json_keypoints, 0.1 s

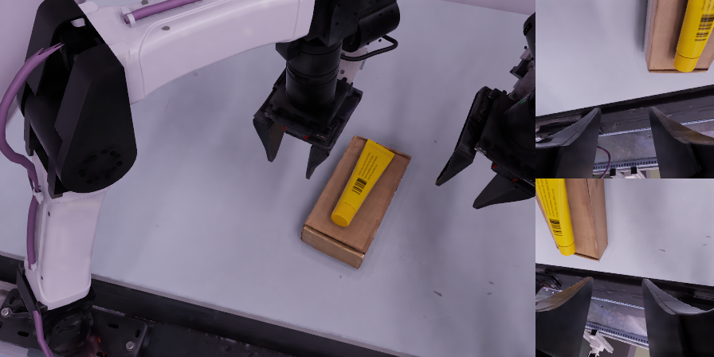R 268 -149 153, 6 29 -95, -20 -93 -30, 50. L 257 66 152, 0 0 -100, -24 -97 0, 50. Camera -112 3 723, 49 13 -86, 25 -97 0
{"right": {"points": [261.2, -184.4, 267.2, 275.4, -116.7, 163.1, 261.4, -181.8, 142.3]}, "left": {"points": [256.5, 66.7, 271.6, 248.6, 32.3, 151.7, 265.1, 100.0, 151.5]}}

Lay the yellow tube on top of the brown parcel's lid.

{"right": {"points": [261.1, -184.4, 267.4, 275.4, -116.5, 163.4, 261.3, -182.0, 142.3]}, "left": {"points": [257.1, 65.5, 268.0, 248.3, 32.5, 147.8, 264.8, 100.7, 148.3]}}
